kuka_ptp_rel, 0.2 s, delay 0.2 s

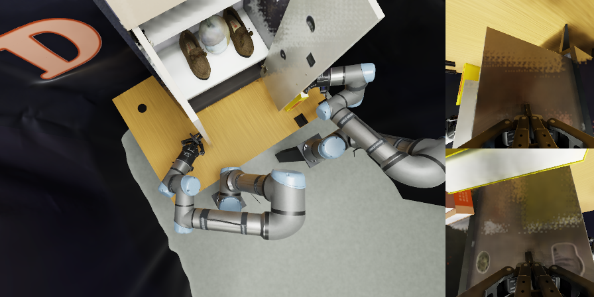R joints -88 -67 -139 -13 138 149, 389 -235 355, 50 75 -43, -83 55 0, 1. L joints -32 -64 -131 -118 35 -43, 387 262 277, 50 -76 -42, 84 55 0, 0. Camera 204 233 1288, 7 -4 -100, -50 -87 0

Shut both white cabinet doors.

R: PTP_REL {A1 4.57, A2 1.37, A3 -0.95, A4 1.93, A5 -5.62, A6 4.10}
R: GRIP(0.0)
L: PTP_REL {A1 -1.33, A2 2.97, A3 -2.02, A4 3.46, A5 -1.64, A6 -5.08}
